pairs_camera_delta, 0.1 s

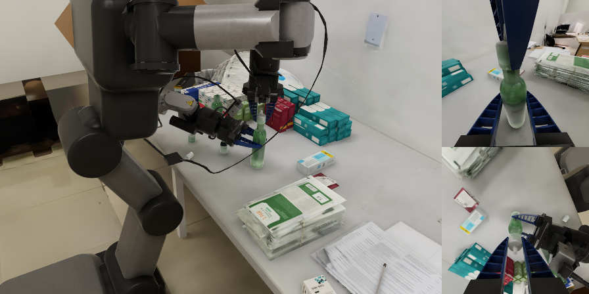R 128 -94 1145, 1 85 53, -99 -6 11, 28. L 130 -14 1190, 90 39 -22, -40 48 -78, 43. Camera 708, 0 -85 -53

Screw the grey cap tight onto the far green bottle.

R: position x=-1 y=+5 z=+2 rotation rx=-0.2 ry=-0.1 rz=+0.0 grip=-28 | L: position x=+0 y=+0 z=+0 grip=-43
